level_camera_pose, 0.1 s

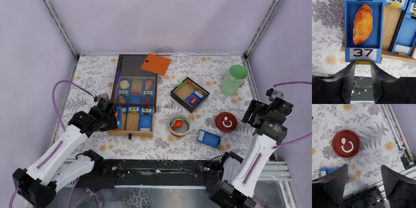R 412 750 343, 30 72 63, 90 0 -43, 64. L -222 819 354, 4 86 51, 97 -16 19, 29. Camera 966, -2 87 49, 100 2 0
R603688336530572563590500457064 L444705338504586551597484519029

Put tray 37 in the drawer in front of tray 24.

R603688336530571563590500457064 L456703340519587546597475506000
